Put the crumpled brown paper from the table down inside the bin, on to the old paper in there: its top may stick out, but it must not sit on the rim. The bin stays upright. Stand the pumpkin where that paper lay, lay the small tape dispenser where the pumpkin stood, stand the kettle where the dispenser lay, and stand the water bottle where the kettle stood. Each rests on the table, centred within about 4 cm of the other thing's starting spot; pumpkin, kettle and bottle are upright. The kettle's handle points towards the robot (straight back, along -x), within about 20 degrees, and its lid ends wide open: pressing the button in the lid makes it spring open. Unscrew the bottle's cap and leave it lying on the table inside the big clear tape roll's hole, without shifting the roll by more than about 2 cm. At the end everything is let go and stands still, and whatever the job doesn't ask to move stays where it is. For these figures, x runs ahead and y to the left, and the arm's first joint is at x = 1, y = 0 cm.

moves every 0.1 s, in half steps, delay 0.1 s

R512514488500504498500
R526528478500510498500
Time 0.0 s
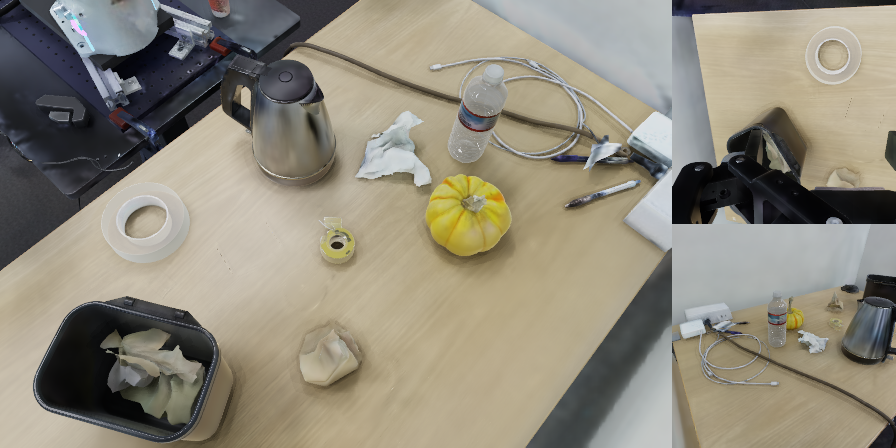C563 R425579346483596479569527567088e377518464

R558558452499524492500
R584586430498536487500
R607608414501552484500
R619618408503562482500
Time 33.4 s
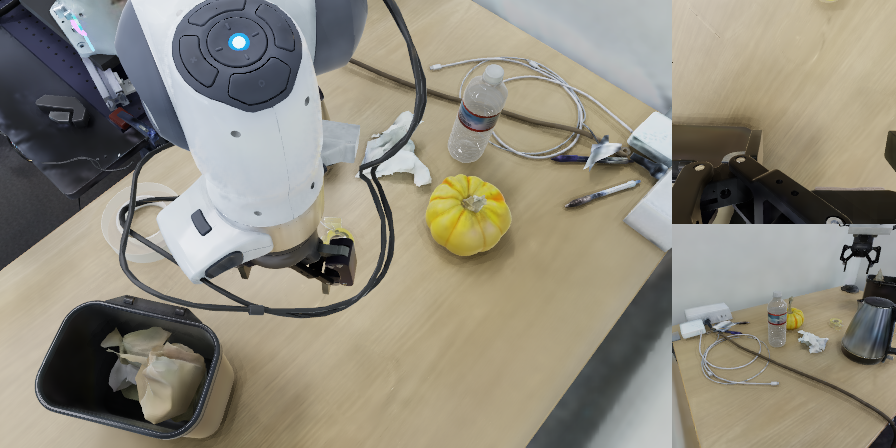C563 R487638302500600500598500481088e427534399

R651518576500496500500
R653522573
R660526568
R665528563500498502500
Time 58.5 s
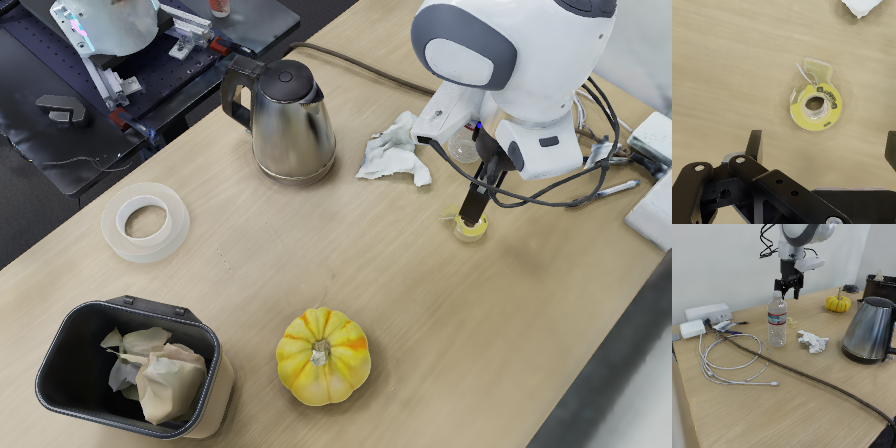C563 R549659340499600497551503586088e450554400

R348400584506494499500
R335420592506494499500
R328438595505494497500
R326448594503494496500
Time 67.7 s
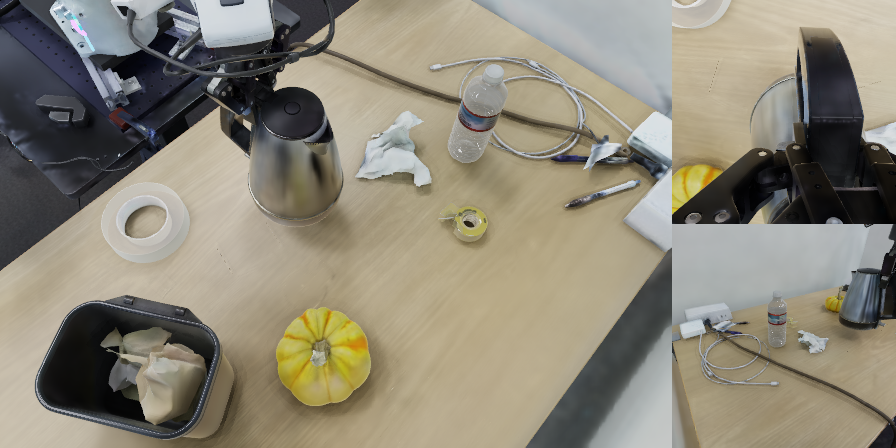C563 R474633355501600497557502582031e404514438

R599560414508522503490
R578566439508516503490
R551556467506510501490
R531542485504506501490
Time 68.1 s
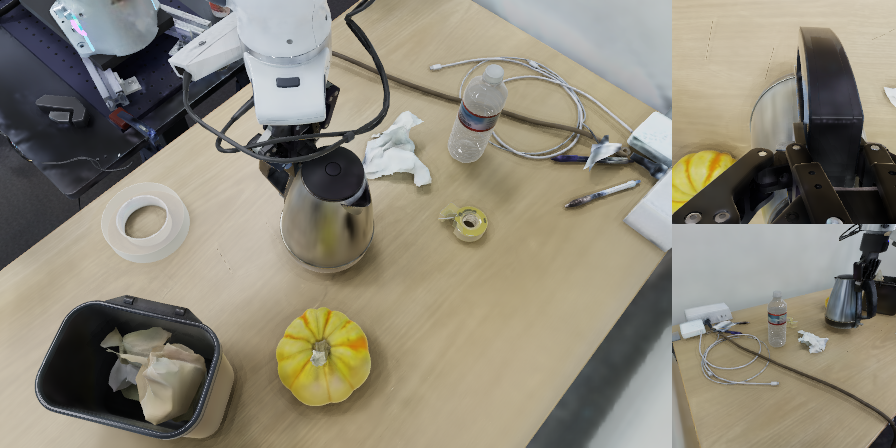C563 R486643342499600499565501576031e416519420

R517524495
R510512500
R508510503
R507512505
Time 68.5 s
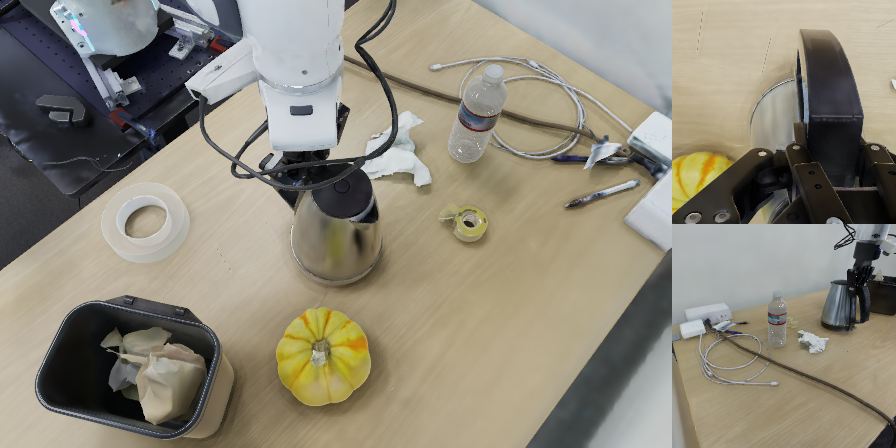C563 R489647340500600500566500575031e419522416

R507512505
R505512505
R505512505
R505512505
R505512505
R505512505
R505512505
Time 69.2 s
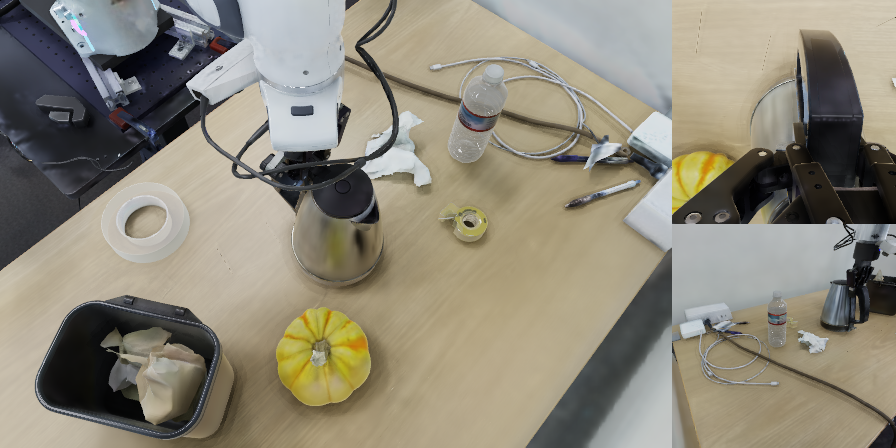C563 R489648340500600500566500575031e419522416

R503510505
R504510503
R502506502
hold
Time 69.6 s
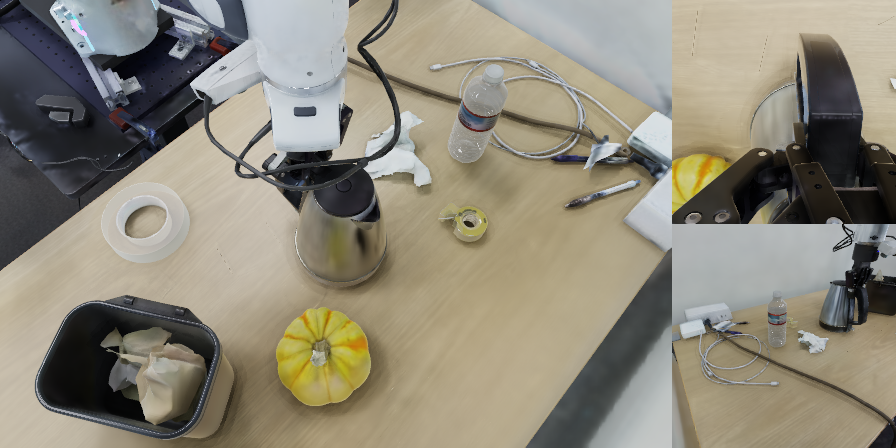C563 R490649341499600500567500574031e419522415

hold
hold
hold
hold
hold
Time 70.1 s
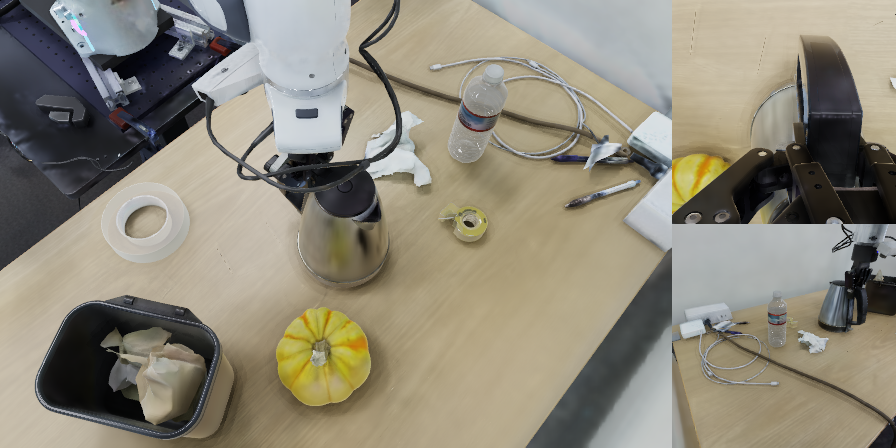C563 R490649341500600500567500574031e420522415

hold
hold
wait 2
R498500502500500500531
R498500502500500500531
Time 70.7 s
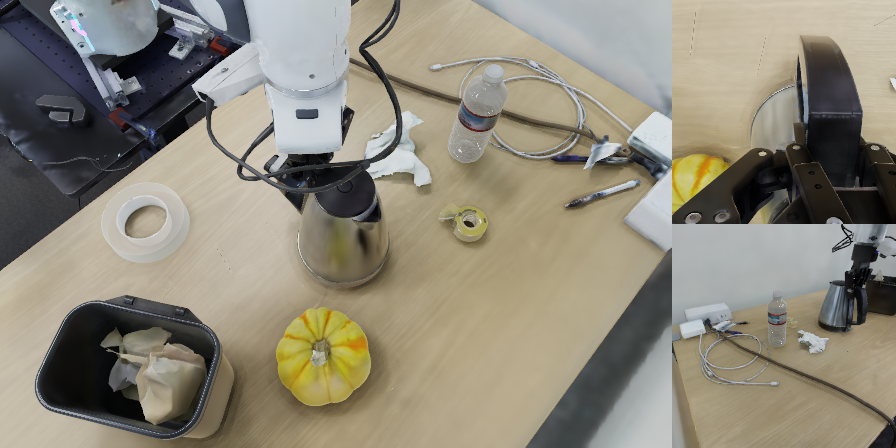C563 R490649341499600500567500574031e420522415

R498500502500500500531
R498500500500500500522
R498500500500500500509
hold
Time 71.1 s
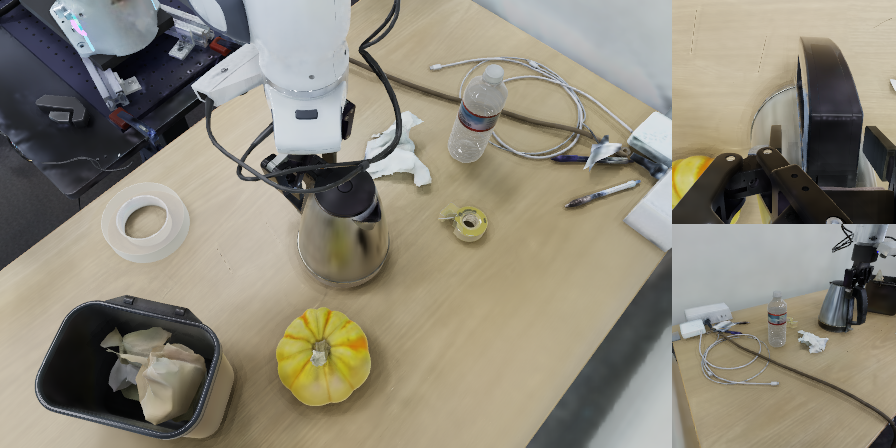C563 R490649341499600501567500574062e419522415

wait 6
R500476500
R500452500
R500414500
R500380502
R512366492
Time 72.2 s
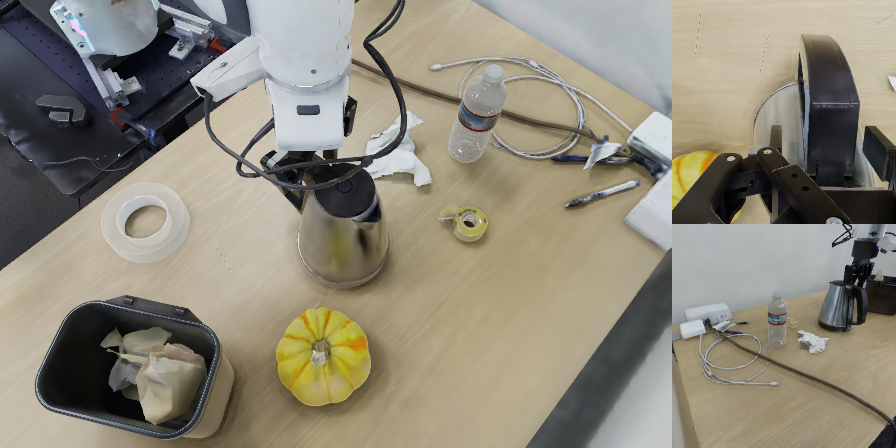C563 R490644340498600501567501574062e419522416

R525364486
R551412467501500496460
R574462449501500496460
R569518454503500496460
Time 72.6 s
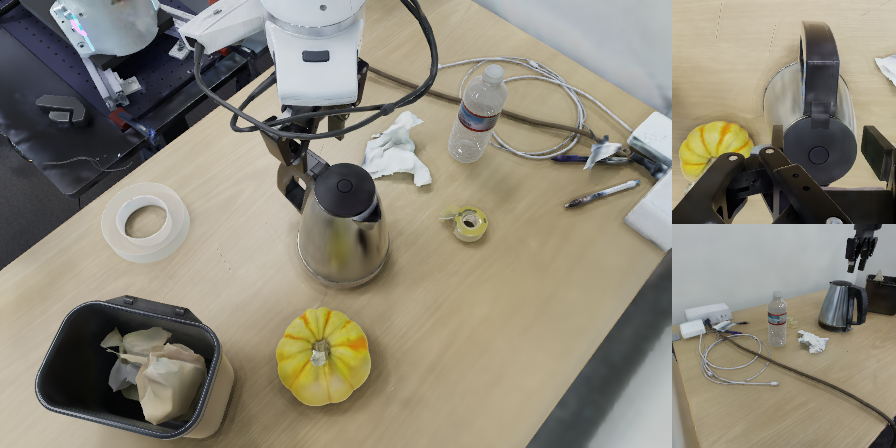C563 R493626336498600499567502574051e417520419

R558558462504500499460
R541558477504500501474
R529538485502500500482
R522512490
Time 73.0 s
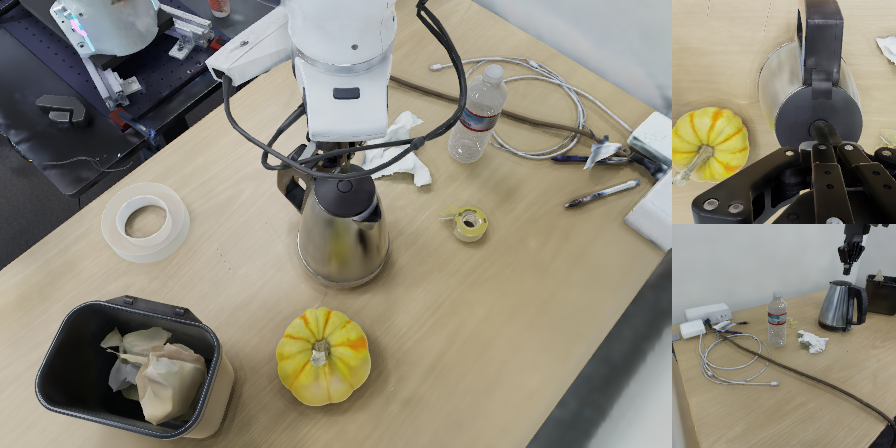C563 R499632332499600502567500574001e421524413

R520496493
R515490497
R514492499
R510496500
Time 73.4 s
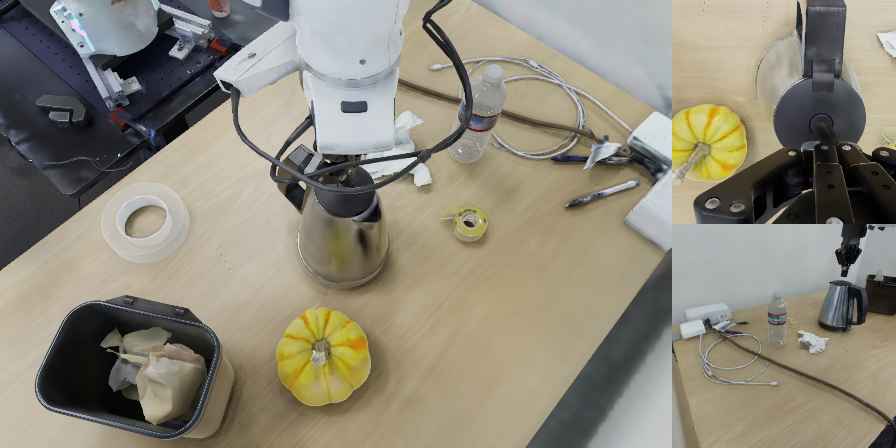C563 R500633331499600502567499575000e422525411

R504500499
hold
R497502495
R496502497
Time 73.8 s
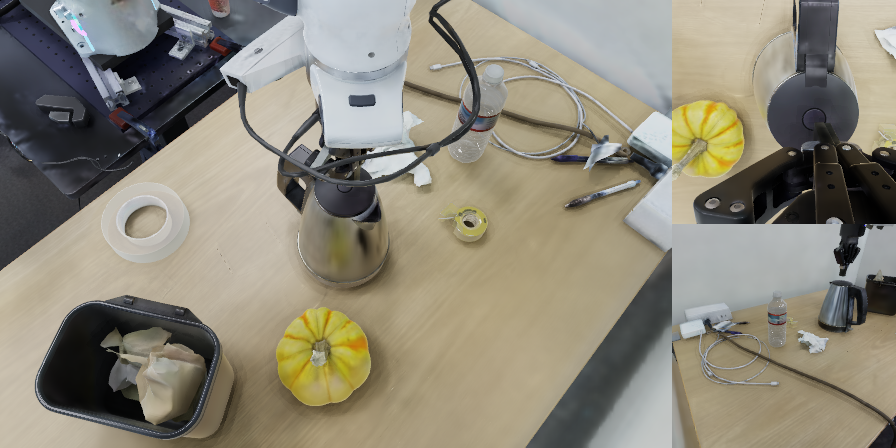C563 R502632331499600501566500575000e423525411

hold
hold
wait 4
R500518500
R500532500
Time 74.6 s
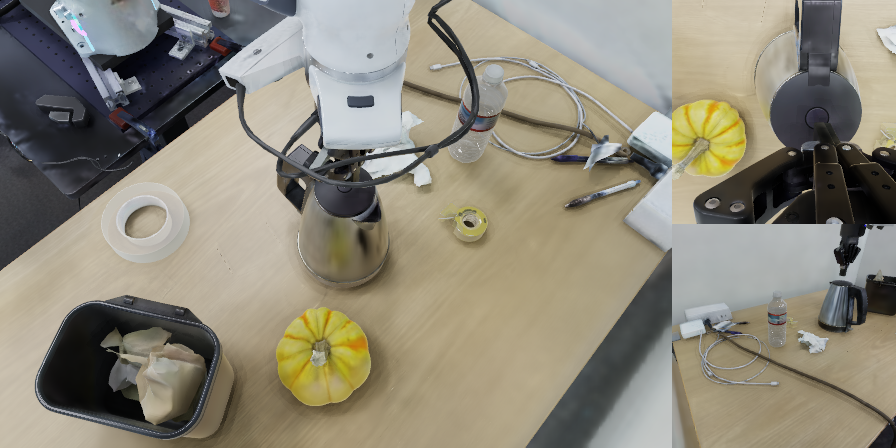C563 R501632330499600501567500575000e423525411

R500536500
R500534500
R500524500
R498516500
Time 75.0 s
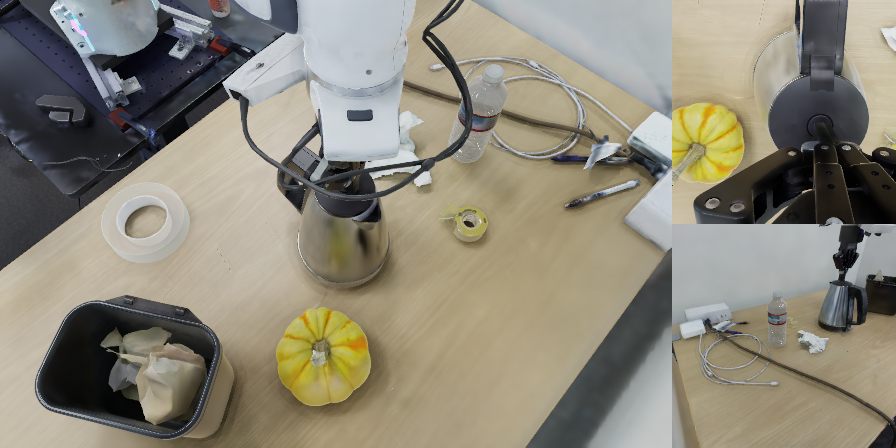C563 R502637330499600501567500575000e424526410

R498512502
R498512502
R498512502
R498512502
R498512502
R498512502
R498512502
R498512502
R498512502
R498512502
R498512502
R498512502
R498512502
R498492502
R498470502
R503432507
R506394509
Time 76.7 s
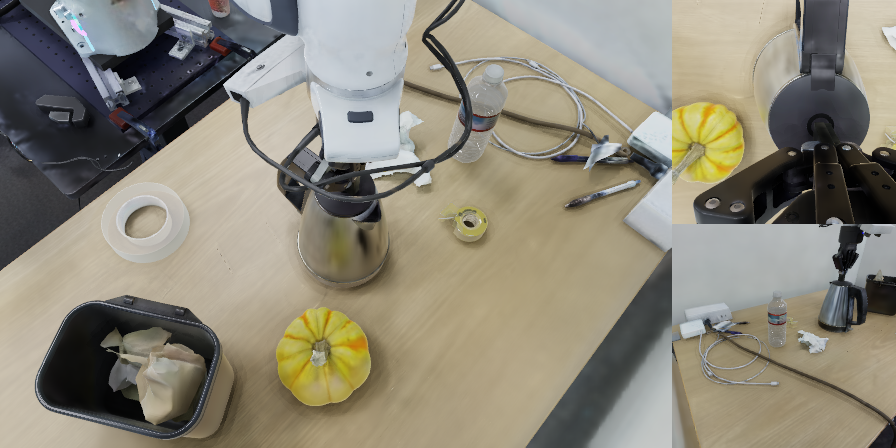C563 R502636330499600500567500575000e424526410

R539384542
R568390573
R603422606
R622452624
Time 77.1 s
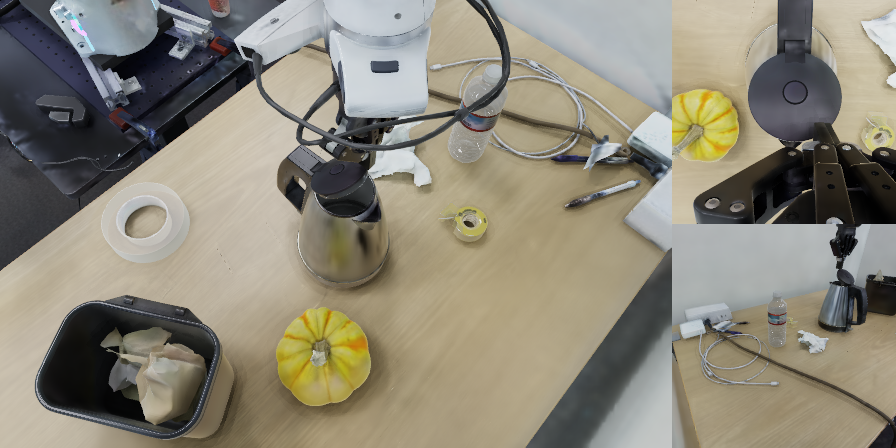C563 R508624335500600499567501574000e424524414

R628478625502500500540
R627492619502500502540
R628502611504500503540
R631506605504500503540
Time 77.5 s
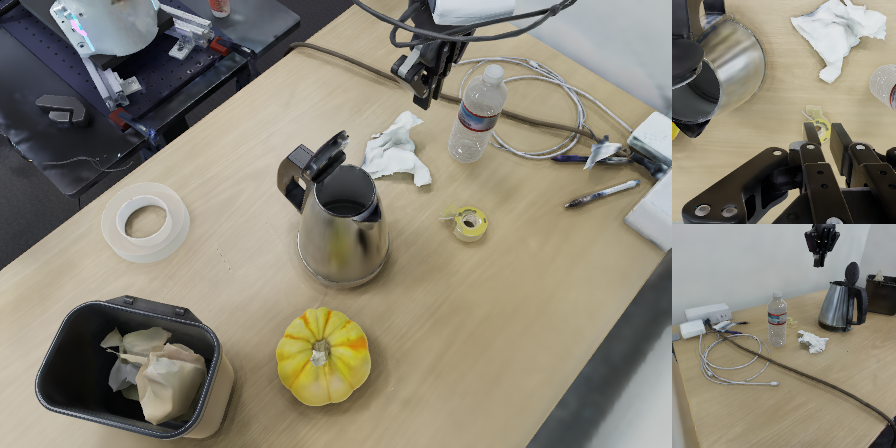C563 R527622355500600498567501574022e429525418

R630510601504500503540
R629514597504500503540
R604514576504500503532
R581516556504500503519
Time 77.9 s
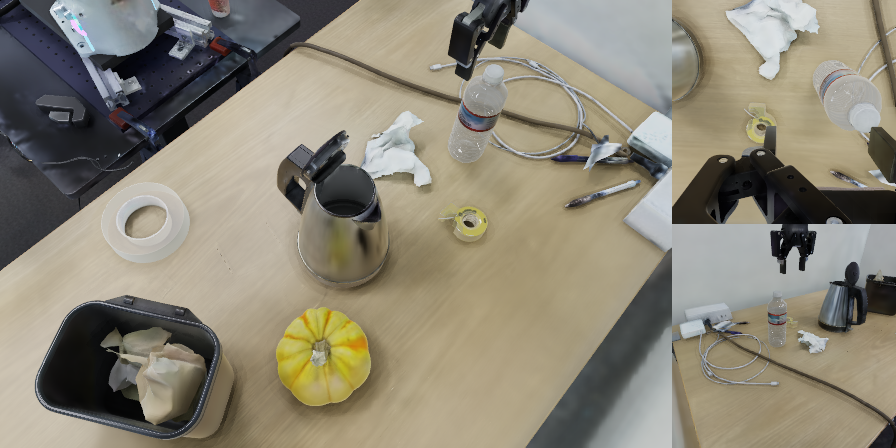C563 R546625372500600498567501574076e437530418

R548506525504500503506
R524494504
R509484496
R503480494
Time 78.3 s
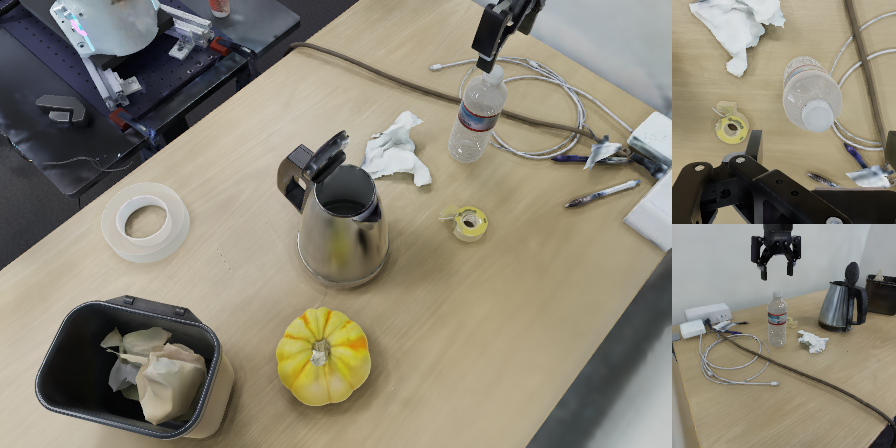C563 R554629378500600499567501574088e443534418

R501478496
R500484498
R502492498
hold
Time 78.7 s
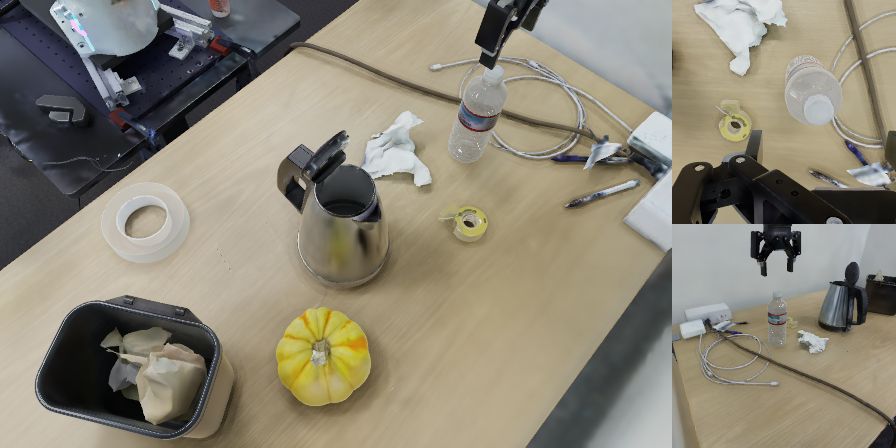C563 R554627377499600499567501574088e444534418

hold
R500504500
hold
hold
